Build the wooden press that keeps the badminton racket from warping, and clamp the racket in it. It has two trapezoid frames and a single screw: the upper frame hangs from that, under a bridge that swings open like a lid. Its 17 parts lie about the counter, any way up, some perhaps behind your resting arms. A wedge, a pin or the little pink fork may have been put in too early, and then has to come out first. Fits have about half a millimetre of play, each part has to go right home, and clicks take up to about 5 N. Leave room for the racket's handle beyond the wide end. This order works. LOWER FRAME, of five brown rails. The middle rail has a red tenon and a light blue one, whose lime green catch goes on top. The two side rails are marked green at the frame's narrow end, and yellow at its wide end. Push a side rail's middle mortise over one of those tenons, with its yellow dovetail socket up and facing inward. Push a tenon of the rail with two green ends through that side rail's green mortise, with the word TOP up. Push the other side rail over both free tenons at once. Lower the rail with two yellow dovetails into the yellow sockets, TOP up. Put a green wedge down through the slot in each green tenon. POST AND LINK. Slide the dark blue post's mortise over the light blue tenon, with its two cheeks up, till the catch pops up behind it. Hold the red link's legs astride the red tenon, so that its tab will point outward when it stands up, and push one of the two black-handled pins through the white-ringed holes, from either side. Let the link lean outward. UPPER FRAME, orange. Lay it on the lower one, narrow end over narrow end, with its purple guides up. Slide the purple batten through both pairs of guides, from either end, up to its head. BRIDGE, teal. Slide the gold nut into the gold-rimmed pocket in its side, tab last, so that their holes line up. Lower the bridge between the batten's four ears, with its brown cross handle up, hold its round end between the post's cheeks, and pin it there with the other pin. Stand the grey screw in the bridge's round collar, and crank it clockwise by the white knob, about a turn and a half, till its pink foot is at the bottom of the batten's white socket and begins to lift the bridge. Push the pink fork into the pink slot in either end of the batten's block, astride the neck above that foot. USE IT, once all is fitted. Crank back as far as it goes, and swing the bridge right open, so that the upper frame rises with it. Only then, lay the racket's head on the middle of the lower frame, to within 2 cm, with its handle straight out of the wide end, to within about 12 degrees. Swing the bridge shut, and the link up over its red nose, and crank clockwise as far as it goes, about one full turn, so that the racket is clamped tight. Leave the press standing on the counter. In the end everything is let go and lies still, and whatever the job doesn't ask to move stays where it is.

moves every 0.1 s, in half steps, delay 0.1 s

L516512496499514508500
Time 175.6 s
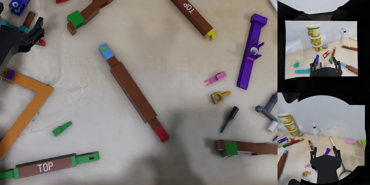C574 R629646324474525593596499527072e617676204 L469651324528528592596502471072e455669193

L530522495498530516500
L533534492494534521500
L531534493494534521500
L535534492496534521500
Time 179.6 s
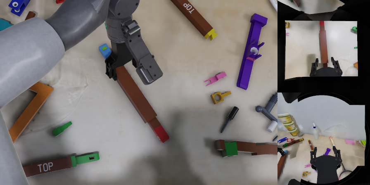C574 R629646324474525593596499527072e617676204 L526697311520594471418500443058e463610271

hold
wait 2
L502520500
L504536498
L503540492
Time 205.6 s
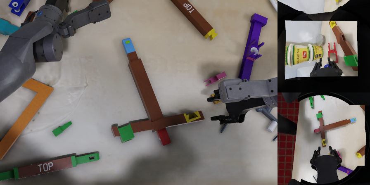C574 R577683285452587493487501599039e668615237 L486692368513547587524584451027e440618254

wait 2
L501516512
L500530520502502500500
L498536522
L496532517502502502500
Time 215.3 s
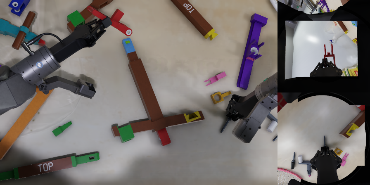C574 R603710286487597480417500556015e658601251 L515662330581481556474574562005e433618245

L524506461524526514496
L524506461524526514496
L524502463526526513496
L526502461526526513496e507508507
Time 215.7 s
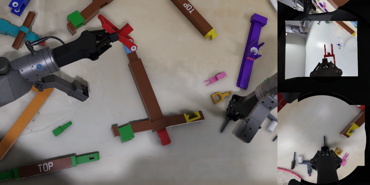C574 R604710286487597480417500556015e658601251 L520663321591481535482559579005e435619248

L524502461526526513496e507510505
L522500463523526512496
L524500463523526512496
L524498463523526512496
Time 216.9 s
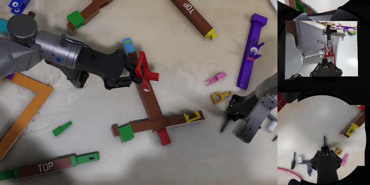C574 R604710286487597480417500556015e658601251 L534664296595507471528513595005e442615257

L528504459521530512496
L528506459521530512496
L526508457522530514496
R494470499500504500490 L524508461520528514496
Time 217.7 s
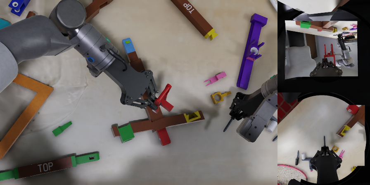C574 R601702285485597481420499560014e660598249 L542668281575536444561497579005e451605264

R448494481503532510490 L528520457520530514496
R448500481503534510490 L526522457520530516496
R445504478505534512490 L526526457520530518496e551462523
R445504476503534512490 L526528457518530518496e557462522
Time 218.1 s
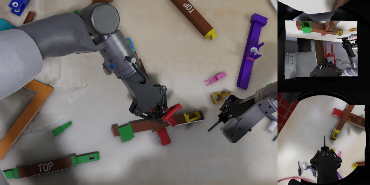C574 R591701283475596489437492577014e663599246 L546673274558553438576494565005e458600268

R445504476503534510490 L523530455518530518496
R445504478503534510490 L523530455518530518496
R451506477503532510490 L522530459518526516496
R460508480503526508490 L518528466515522512496
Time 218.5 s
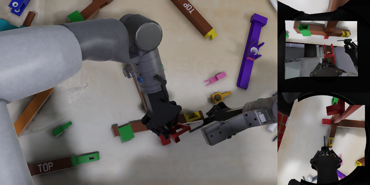C574 R580702279466594500459485590014e664602244 L550679266537568436588497548005e469594272

R470508483501518506490 L511522473509518509496
R481514488500510504490e500524498 L508520481505510506496
R489518493e498522502 L505522489
R491518495 L501522492500502502496
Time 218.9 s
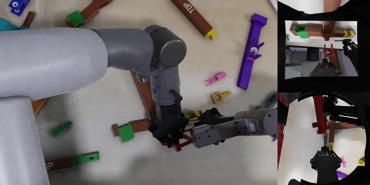C574 R575704277463593505470483594014e665606243 L552684263526574438592499539005e475592274

R494514499 L501518492
R496512500500502500490 L502516496
R498512500 L502516496500502500496
R496512498 L502514496e514500502
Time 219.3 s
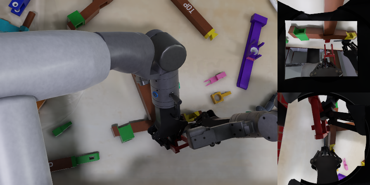C574 R574706276463593506471483594014e664608244 L552687262525574438593500538005e477594274

R496512498500502500490 L504514496500502500496
R498508498 L502510498
L502504498
L500502496
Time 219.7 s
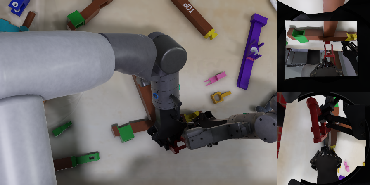C574 R573708276463593506472483594014e663609245 L553689262524575438593500537005e479594275

hold
hold
hold
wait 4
L500504502
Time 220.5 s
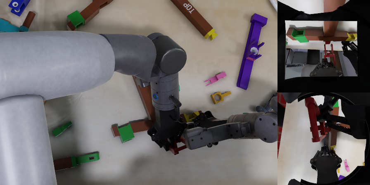C574 R573708276463593506472483594014e663609245 L553689261524575438593500536005e479594275

L501508506
L501514506
L500516504
L500516502
L500510504
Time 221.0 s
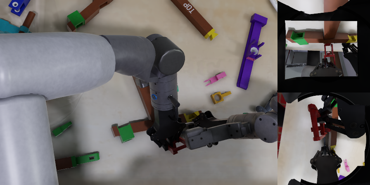C574 R573708276463593506472483594014e663609245 L553692261524574438593500536005e479596275

L500510502
L500512502
L500516502
L500510504
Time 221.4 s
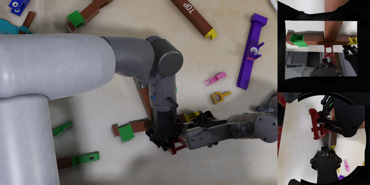C574 R573708276463593506472483594014e663609245 L553694261524574438593500536005e480597275

L500504502
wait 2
R498500502
R494498505500498500490
R490498501
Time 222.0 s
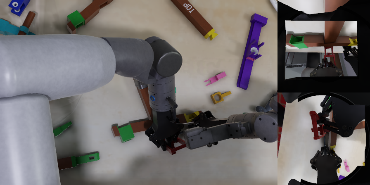C574 R573708276463593506472483594014e663609245 L553695261524574438593500536005e480598276

R488498497500496500490
R492500499
R490500497
R490500497
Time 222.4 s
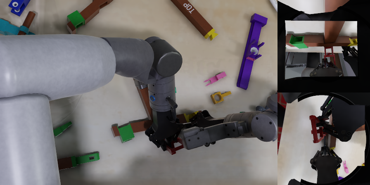C574 R571708276463593505470483594014e662609247 L553695261524574438593500536005e480598276

R490500497500498500490
R494498499
hold
hold
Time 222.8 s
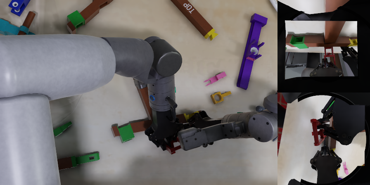C574 R570708276463593505470483594014e661610248 L552695262524575438593500537005e480598276

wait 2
R492500497500496500490
R485500496
R481500494500494502490
R479500492500494502490
R481500492
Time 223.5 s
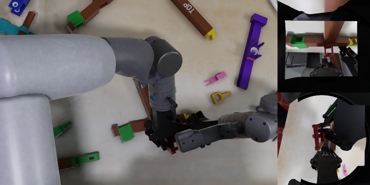C574 R567708275462593504467483593015e660610250 L553695262524575438593500537005e480598276

R481500490500498500490
R487500491
R487502493
R487502493
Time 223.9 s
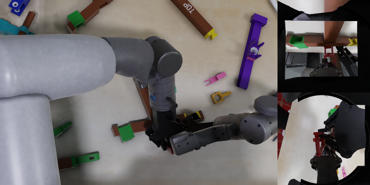C574 R564708274462593504465482592015e658610251 L553695262524575438593500537005e480598276

R485500492498498500490
R487500493
R487502493
R487502493
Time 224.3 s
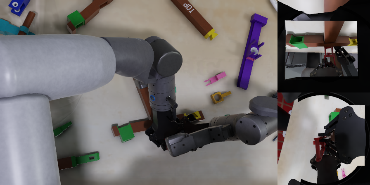C574 R562708273462593503465483592015e657611253 L553695262524575438593500537005e480598276

R491500495
R495500494
R496500496
R496500496
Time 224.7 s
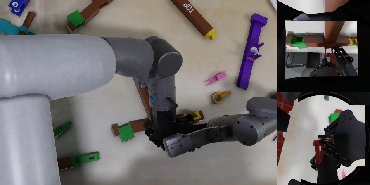C574 R561708273463593503465483592015e656612254 L553695262524575438593500536005e480598276

R496500496
R496500496
R496500496
R498500496
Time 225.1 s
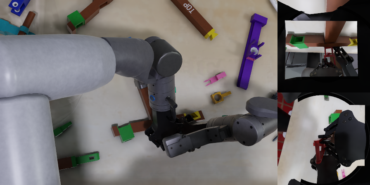C574 R561708273463593503465483592015e656612254 L552695262524575438593500536005e480598276

hold
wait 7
R500500498500500500514
R500500500500500500510
R500500500500500500508
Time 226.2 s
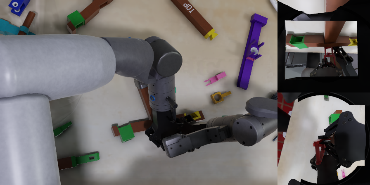C574 R560708272462593503465483592020e656612254 L553695262525575438593500537005e480598276

R502502502 L496502500
R508474503 L496502500
R514446502 L496502498
R527430511502504500500
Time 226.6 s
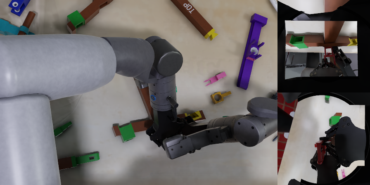C574 R560705271462592502464483592024e657610253 L553695262525575438593500537005e480598276

R536432514
R528454515500504498500
R536460518500508500500
R552460521498510500500e537490448
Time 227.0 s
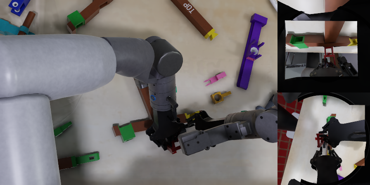C574 R565694273462592502466484593024e662604247 L553695262525575438593500537005e480598276

R547466523498510500500
R545464523500510500500
R555458522498512500500
R549464523500510500500
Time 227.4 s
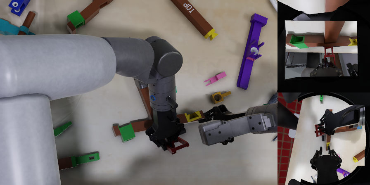C574 R574686276461592502472486595024e667602239 L553695262524575438593500537005e480597275

R526484515500506500500 L502502496511500505496
R509496509 L503506492521500508496
R504500504 L503506490525500509496
R504500504 L503506490525500509496
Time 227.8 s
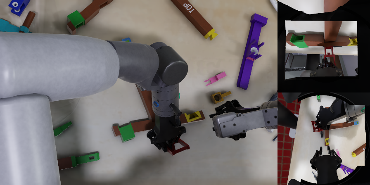C574 R578683278461592503475486596024e670601234 L553696261522581445593500537005e481594275

R504500504 L501502494517502506514
R504500504 L500500498506502501512
R504500502 L502500502500500500510
hold
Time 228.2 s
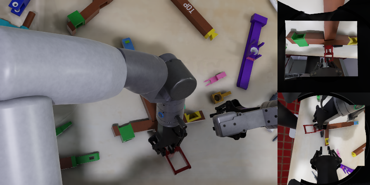C574 R579683278461592503475486596024e670601234 L553696259519586453593500536015e482589274

hold
hold
hold
L496476515
L491452525
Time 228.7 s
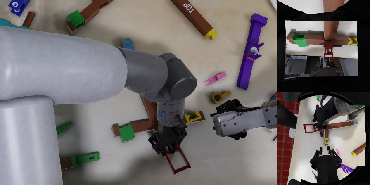C574 R579683278461592503475486596024e670601234 L553696260518586452593500536016e481588274

L479444532499494494506
L469448527495488488506
L455470509488480483514
L449488493484476478512
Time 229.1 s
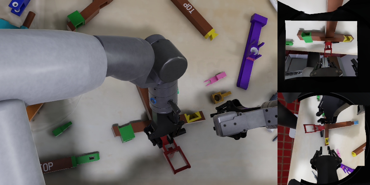C574 R579683278461592503475486596024e670601234 L549686265526583451591496542022e472586270

L444498484482472478518e385544462
L444500484482470480512e386552452
L446500484484468480511
L446498484486468481506
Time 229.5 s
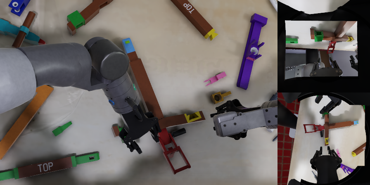C574 R579683278461592503475486596024e670601234 L538685263548572449580489560042e451592262

L442500482486466485500
L442500484486466485500e409548405
L440498484489464487500e412554391
L440498486489462489500
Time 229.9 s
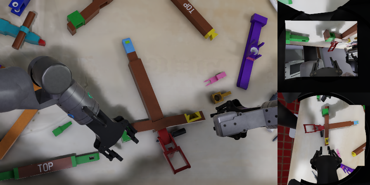C574 R579683278461592503475486596024e670601234 L526685260567561457562487578046e433599246

L440496484489464493500
L438500485490464497500
L438498485492462501500e463534363
L436498485494462503500e475532358
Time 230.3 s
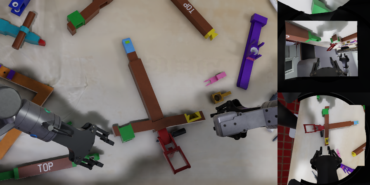C574 R579683278461592503475486596024e670601234 L514685257578556472539491592046e422605223

L436496485495462507500
L434498485495464513500
L434500485496466515500
L434502487496466517500
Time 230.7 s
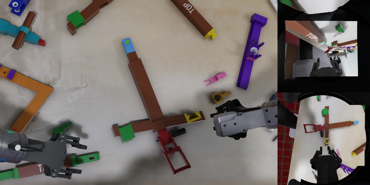C574 R579683278461592503475486596024e670601234 L500685254579561491514497599046e420609196

L434508487496468521500
L434514487497472525500
L438522487497478526500e511426473
L446528484497484525500
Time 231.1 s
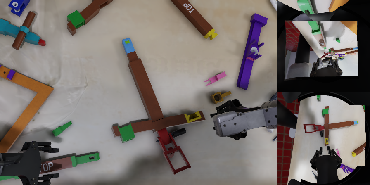C574 R579683278461592503475486596024e670601234 L486688253569572506493499600046e424606179

L458528480494488521500
L466522484496490517500
L474518487496494515500
L479516490495496513500
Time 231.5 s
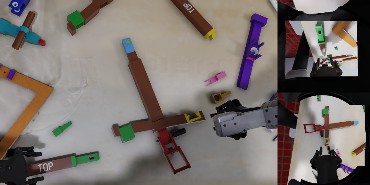C574 R579683278461592503475486596024e670601234 L478692251558581510484499599046e425593180

L483512494497496508500
L487510493499496506500
L487508495499498506500e503476512
L489508495499498506500
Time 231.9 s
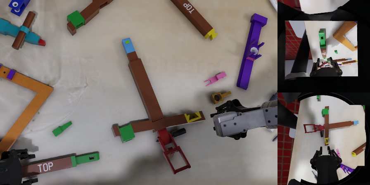C574 R579683278461592503475486596024e670601234 L475695250553584510481500598046e425589182

L489508495499498506500
L489508495499498506500
L494504497
hold
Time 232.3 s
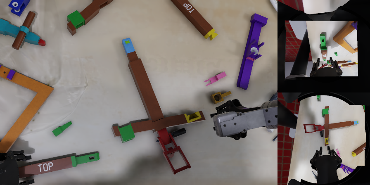C574 R579683278461592503475486596024e670601234 L473696249549586510479500598046e426586184

Le501488508
Le501490508
hold
hold
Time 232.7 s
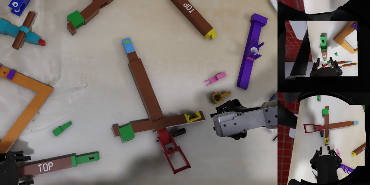C574 R579683278461592503475486596024e670601234 L472696249549587510479500598046e426585185

hold
hold
hold
hold
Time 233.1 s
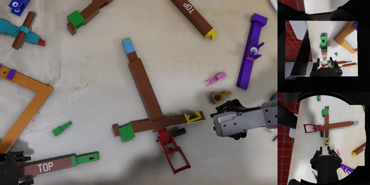C574 R579683278461592503475486596024e670601234 L472696249549587510480500598046e426585185

hold
L504518502
L508534503
L510540499
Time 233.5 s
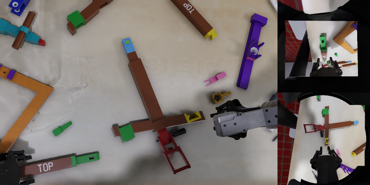C574 R579683278461592503475486596024e670601234 L473698249549587511479499598046e425585186

L504524498
L502520498
L502520502
L504520500
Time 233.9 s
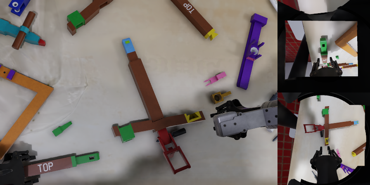C574 R579683278461592503475486596024e670601234 L475703250549587511479500598046e423586192

L502518498
L502516500
L502516500
L502516500
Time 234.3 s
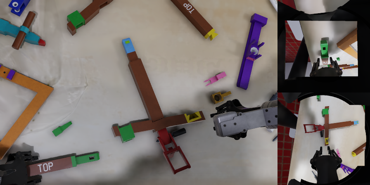C574 R579683278461592503475486596024e670601234 L476706249549587510479500598046e423587196

L500512500
L498506500500498502468
L496504500500498502468
L500502498500500500478
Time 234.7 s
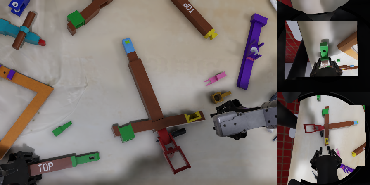C574 R579683278461592503475486596024e670601234 L476708250548587511479499598031e422588197

L500502498498500500489
L500502498498500500489
L498502498500500500489
hold
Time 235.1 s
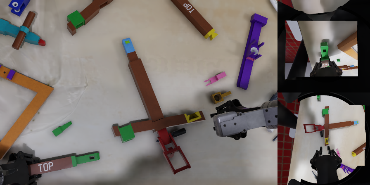C574 R579683278461592503475486596024e670601234 L476708250548587511479500598026e422588198

hold
hold
hold
R494502501506488501500 L500472502498496500490
R488506501514474500500 L503442506498492500490
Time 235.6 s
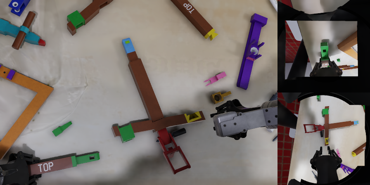C574 R579683278461592504474485595024e670601234 L476708249548587511478500598026e423587197

R488506497510478501500 L505444512
R485506496510476501500 L510464519498484500490
R484506498514468500500 L517474526492472499490e506482503
R481508496516464500500 L522478532492468499490e503490508
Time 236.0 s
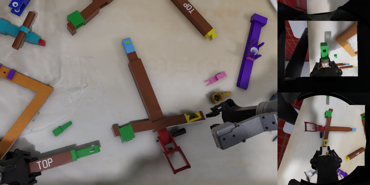C574 R576684278460591505457476587024e669601235 L477699252547587513468503595026e425581194

R482508498516464502500 L519486530492466499490
R480508498516464502500 L522488532492466497490
R482510500516466500500 L524488536492466497490
R482510498516464502500 L524488538494466499490
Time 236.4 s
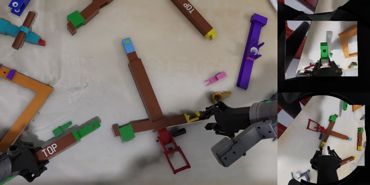C574 R573685278458590506436466569024e668601238 L480697258544588519444510582026e425582194

R482510498516464502500e495514511 L524486536494466499490
R482510498516466500500e495516511 L524486534492464497490
R479508496514466502500 L524488536492464497490
R478508498514464502505 L524488536494466499490
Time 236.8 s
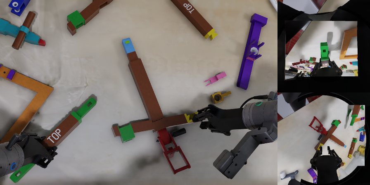C574 R569687278456589506422458546024e667603240 L483695264539589524424516563026e423586195

R480508500516464502505 L526486535494466499490
R480510498516464502505 L526486535492466497490
R482510498516466502500 L524486538494466497490
R482508498516466502500 L524486538494466499490
